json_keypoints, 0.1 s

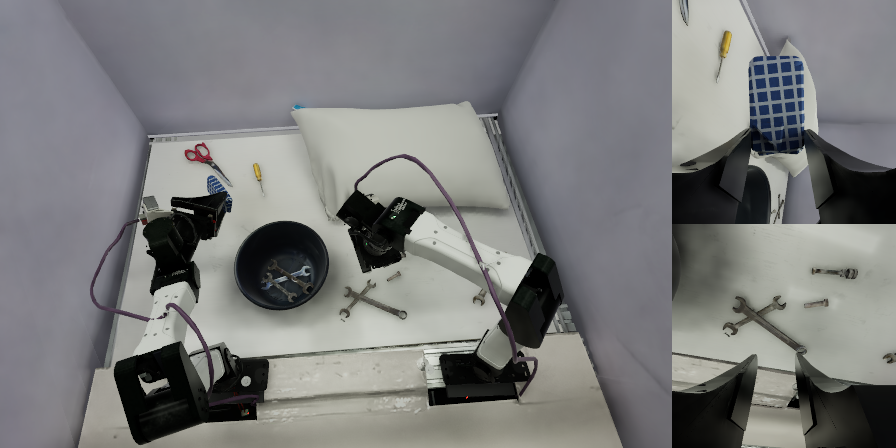R 220 -55 147, 27 7 -96, 30 -95 2, 38. L 368 311 193, 96 -13 -23, 19 -25 95, 52. Camera -111 41 969, 47 -1 -88, -3 -100 -1
{"right": {"points": [187.7, -62.8, 262.1, 211.0, -27.0, 146.2, 228.3, -82.7, 147.2]}, "left": {"points": [252.3, 326.8, 220.2, 375.1, 302.3, 227.0, 361.1, 320.6, 158.2]}}

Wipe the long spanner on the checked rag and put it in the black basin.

{"right": {"points": [186.4, -96.2, 268.9, 220.5, -62.1, 155.2, 230.5, -120.4, 156.1]}, "left": {"points": [252.3, 326.6, 220.2, 371.1, 307.5, 207.4, 365.0, 315.4, 177.5]}}
